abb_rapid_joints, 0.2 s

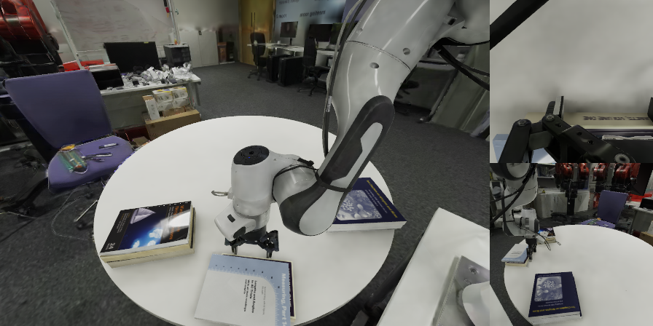R joints -8 41 33 -125 -44 154 -73, 456 271 9, -3 4 -100, -74 -67 0, 87. Camera 228 464 562, 63 -50 -60, -64 -77 -3
MoveAbsJ [-8.1,40.9,33.1,-124.7,-44.4,153.8,-72.8], vmax, fine, tool0;
g_MoveTo 87.3;

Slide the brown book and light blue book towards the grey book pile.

MoveAbsJ [-8.2,40.9,34.2,-124.8,-43.7,152.7,-73.7], vmax, fine, tool0;
g_MoveTo 87.6;
